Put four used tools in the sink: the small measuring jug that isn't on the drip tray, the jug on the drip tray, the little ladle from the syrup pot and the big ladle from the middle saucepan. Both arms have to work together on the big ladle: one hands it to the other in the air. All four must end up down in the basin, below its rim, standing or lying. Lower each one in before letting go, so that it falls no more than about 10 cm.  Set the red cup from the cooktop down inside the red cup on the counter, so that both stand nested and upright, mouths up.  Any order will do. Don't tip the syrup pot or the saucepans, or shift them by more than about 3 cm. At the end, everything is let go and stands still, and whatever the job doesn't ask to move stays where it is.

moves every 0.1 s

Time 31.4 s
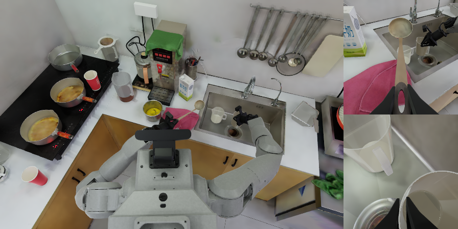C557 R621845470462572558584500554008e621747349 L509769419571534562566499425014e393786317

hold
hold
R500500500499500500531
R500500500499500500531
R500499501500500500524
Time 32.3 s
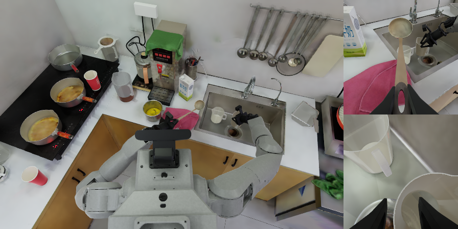C557 R621844470462572558584500554037e622746348 L509769419571534562566499425014e393786317

R503486493
R507471487
R509462481501502500500
R517469486502504499500
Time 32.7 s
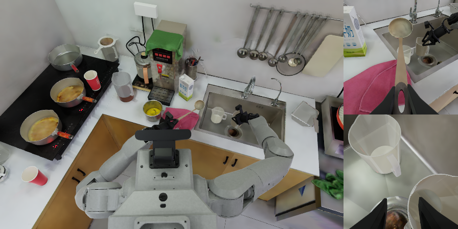C557 R621835466462572558584500554037e630740342 L509769419571534562566499425014e393786317

R512469483503504501500
R503480486502503501500
R489478480503504502500
R488475478506509502500
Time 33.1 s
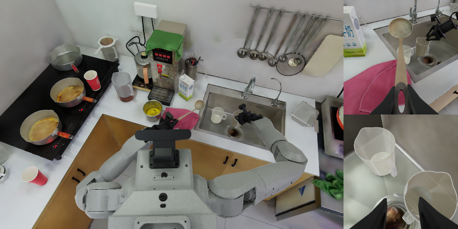C557 R620825461466568565588499547037e638733332 L509769419571534562566499425014e393786317

R482471470507509504500
R489473469507511503500
R487474470507510502500e517483463
R485473472508509502500e514484467
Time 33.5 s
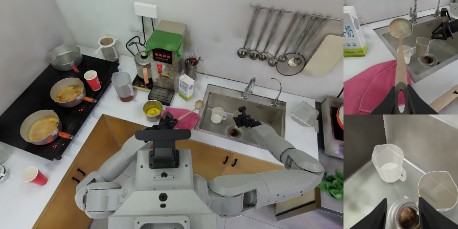C557 R614813452474558577594497534037e646726318 L509769419571534562566499425014e393786317

R480475472509508502500
R475481469507504501500
R478483474507502498500
R481480480509502497500
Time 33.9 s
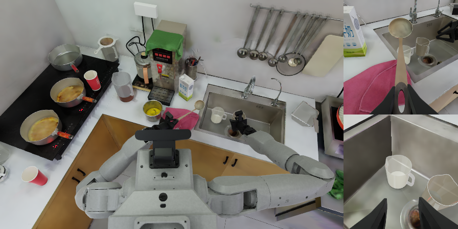C557 R605804442480549585596494527037e650720310 L509769419571534562566499425014e393786317

R478479482510500496508
R475481482510498495508
R473484482510496493505
R473486482510496492500
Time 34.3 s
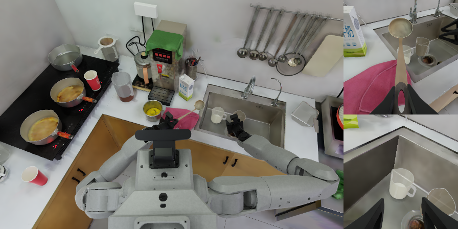C557 R596797437481538590595483527044e651718307 L509769419571534562566499425014e393786317

R472486483511495492500
R470486484511493491500
R471488486511493490500
R470487487511492489500
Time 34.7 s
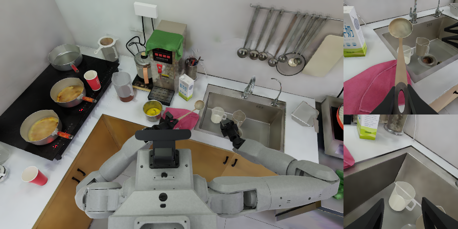C557 R584790431477524594587463531044e651718306 L509769419571534562566499425014e393786317

R469489487511491489500
R468490488511491489500
R468493489510491488500
R468493489510491488500
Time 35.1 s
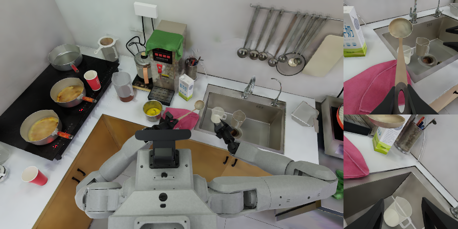C557 R574786427469514594577445534044e651720306 L509769419571534562566499425014e393786317

R469492490510491488500
R470492490510491488500
R470492490510491488500
R470492490510490488500
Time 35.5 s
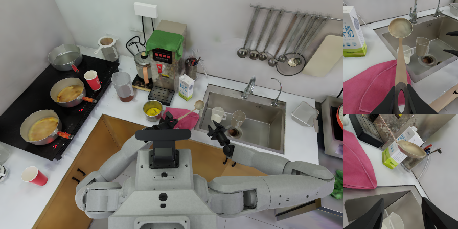C557 R562783423458507591560428533044e650722307 L509769419571534562566499425014e393786317

R470491491510490488500e497510500
R471490492511491488500e497510500
R468493488511491486500
R468499485508491488500
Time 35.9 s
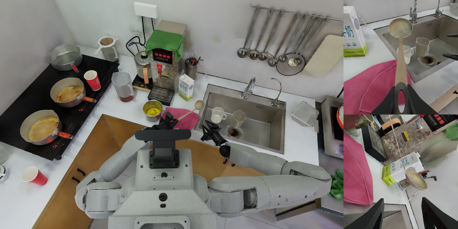C557 R551778420447501585541413527044e649725308 L509769419571534562566499425014e393786317

R480497492505494493500
R486494496505495494500
R485493497506495493500
R485494497506496494500
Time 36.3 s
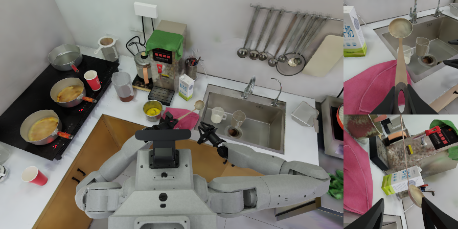C557 R543777416440501580529407523044e648726309 L509769419571534562566499425014e393786317

R486495497505496496500
R492498497502497498500
R494498498502498498500
R493497498502498497500
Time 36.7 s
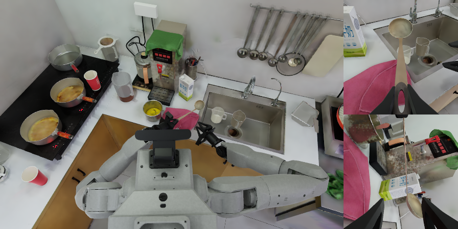C557 R539776415437500578524405519044e648727310 L509769419571534562566499425014e393786317

R492497497502498497500
R492496498503498497500
R492497498503498497500
R493498498502498497500
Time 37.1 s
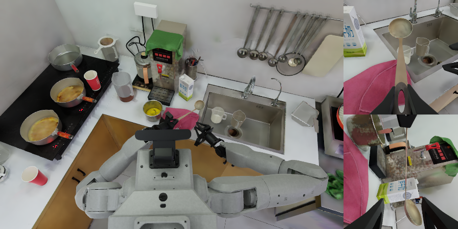C557 R537775414435500576519403516044e648727311 L509769419571534562566499425014e393786317

R495499498
R498499500
hold
hold
R493499507
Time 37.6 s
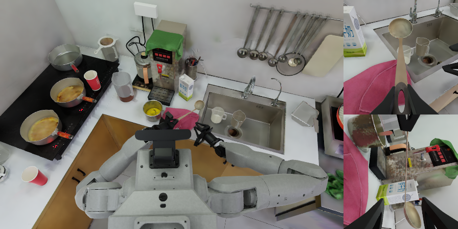C557 R536775414434501575518403516044e647728312 L509769419571534562566499425014e393786317

R488498514
R481495521
R480495526
R480495526
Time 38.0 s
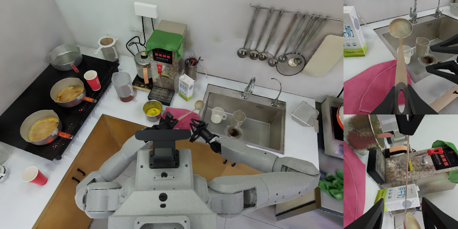C557 R529774422434501575517403516044e644733317 L509769419571534562566499425014e393786317

R481496522
R487497515
R490498512
R492499512
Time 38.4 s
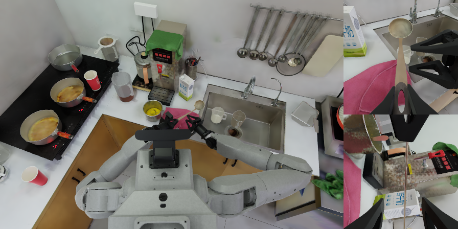C557 R523774427433500575517403516044e640737323 L509769419571534562566499425014e393786317

R493499512
R494498508
R495499506
R496500506
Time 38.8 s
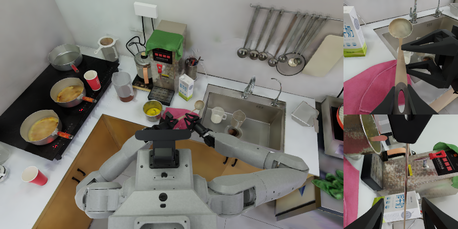C557 R521774430433500575518403516044e639739325 L509769419571534562566499425014e393786317

R496499507
R495498507
R496499507e495508503
R497500505500500501460e496507501
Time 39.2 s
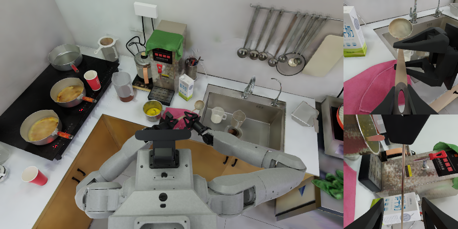C557 R519772433434500575518403515037e637741327 L509769419571534562566499425014e393786317

R499502501500500501460
R499505498499500500470
R500502498500500500491
hold
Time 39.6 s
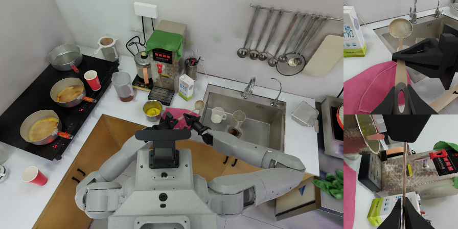C557 R519773433434500575518403516004e637742327 L509769419571534561566499425014e393786317

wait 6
L499501500500500500540
L499501500500500500540
L500500500500500500534
L502502498500501500513
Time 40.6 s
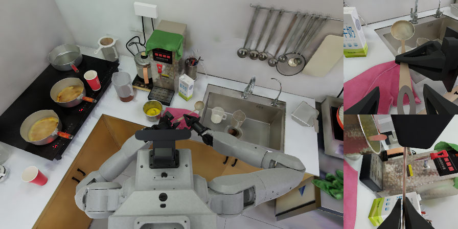C557 R519774432434500575518403516004e637742326 L508769419571534562566499425053e392785317

R500498502 L501501498
hold
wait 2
L493498493
L485495486
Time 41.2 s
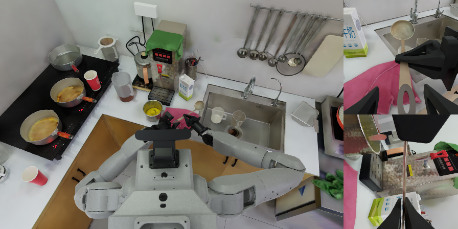C557 R519774433434500575518403516004e637742326 L507768418571533562566500425054e391785316

R511502500497502499497 L476493481
R522504500495504498497 L472496477
R533506500494506497497 L469497481499497501537
R540507501493507496497 L467496487500495501537
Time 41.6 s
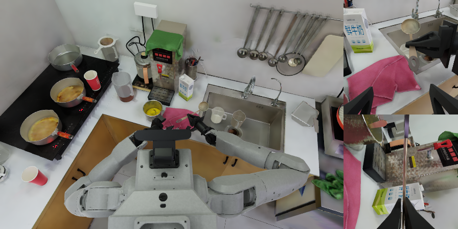C557 R527775433438507578517404522004e640738323 L496764412569533564568501426076e381781308

R541509500492507496497 L466497496500493500523e475485482
R540508499492507496497 L466498501499492500505e477486484
R539507499493507496497 L465498506500491500500
R539507499493507496497 L465496509501490500500
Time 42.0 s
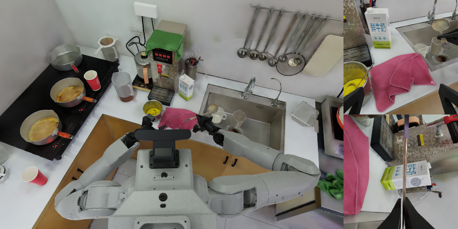C557 R540778434445517582515406530004e644731318 L483762413562532571575501434090e374777303

R539508499492507496497 L468498507500491500500
R539508499492507496497 L468499506499491500500
R539506499493507496497 L467498508500490499500
R539506499493508496497 L467497509500490499500
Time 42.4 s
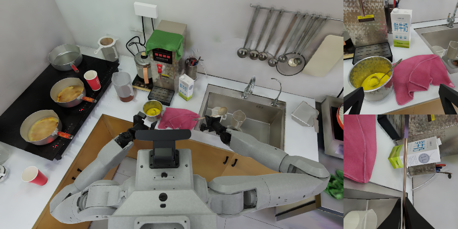C557 R557781434455530584513409540004e648724313 L468759418550531581585501447090e371775297

R539507499493508496497e507487485 L468498507500490500500
R539507499493507497497 L468498507500490500500
R540511496492507497497 L468497508500491500500
R540515494490507496497 L468498509500491499500
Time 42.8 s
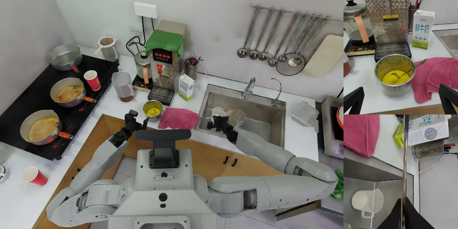C557 R570783434464541584514413548004e650719308 L454757422539530587591501459090e369774293

R541509499492507496497 L467497509500490499500
R541506501493507496497 L467498509500490499500
R541505502493507496497 L468499509500490500500
R540507501493508496497 L467499510500490500500
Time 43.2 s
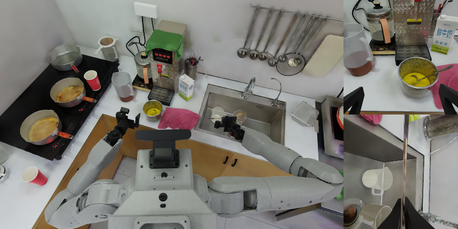C557 R583787434472550582514418555004e652714306 L442754425528529592596502470090e369773290

R540509500492508496496 L468499510499490499500
R539510500492507496496 L467499510499490499500
R538512501492506497497 L468499511500490499500
R538513502493507497497 L468500512500490499500
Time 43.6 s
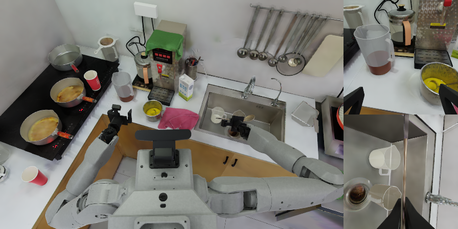C557 R599792434484562577516425564004e652712304 L427752430513527595599501486090e370774289

R536515502492507497496 L468501514499490499500
R534518502492506497496 L469500515499491499500
R532520503492506497496 L469500517499491499500
R531522504492506498496 L468497519500491499500
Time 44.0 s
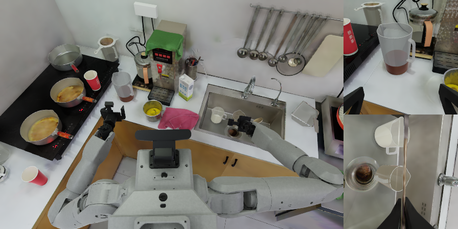C557 R613799435493571570519432570004e652713305 L415752436501529596600500499090e372776292

R525526503492505499496 L470497520500491499500e501500515
R524528503492505499496 L471499521500491499500e500499516
R522529503492505499496 L471498523500492500500
R521531504492504499496 L471498523500492500500
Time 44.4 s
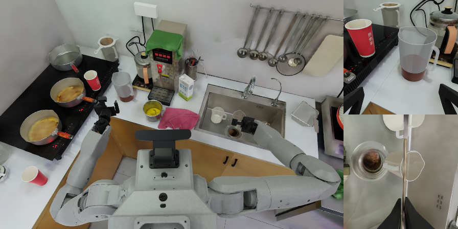C557 R623810436499578562523440577004e651718309 L402752444490529595599500511090e373776298

R519532505492503499496e492524510 L473499525500492499500
R517532505493503499496e491526511 L475500526499492499500
R516539502492504500496 L477502527499493499500
R512548497490503501496 L478501528499494499500
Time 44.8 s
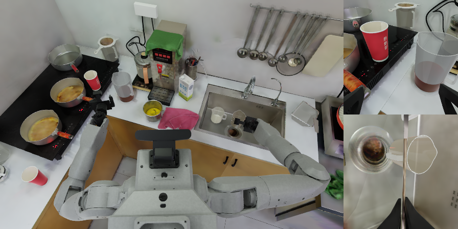C557 R631821439502584554527447581004e647726314 L392753454480530593598499521090e375776306

R509544499491502501496 L478501529499494499500
R509537504493502500496 L479502530499494500500
R511532508494502500496 L480502530499494500500e504495527
R511533507494502501496 L480502531499494499500
